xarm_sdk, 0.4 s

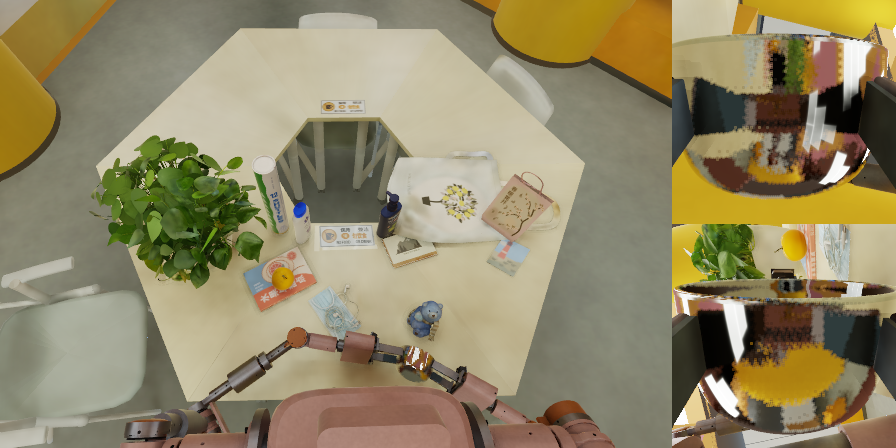R 178 -236 109, 55 83 -7, -21 6 -98, 62. L 222 -131 107, -19 -98 -5, 20 -9 98, 60. Camera 66 59 1258, 46 -2 -89, -3 -100 1
right.set_servo_cartesian([177.8, -235.9, 109.3, -93.9, 11.7, -34.0])
right.set_gripper_position(680)
left.set_servo_cartesian([221.9, -131.2, 107.3, 92.8, 12.3, -10.1])
left.set_gripper_position(654)

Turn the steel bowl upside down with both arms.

right.set_servo_cartesian([173.5, -234.3, 110.2, -112.2, 42.6, -51.5])
right.set_gripper_position(643)
left.set_servo_cartesian([216.4, -129.9, 108.4, 111.3, 43.0, 7.6])
left.set_gripper_position(639)
